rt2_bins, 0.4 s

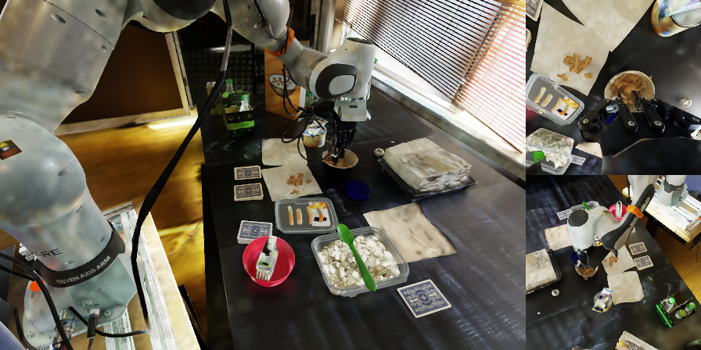R 701 32 71, 0 0 -100, 98 18 0, 28. Camera 143 -413 572, 40 65 -65, 84 -54 -2

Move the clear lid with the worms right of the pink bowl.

0 91 119 154 128 128 153 163
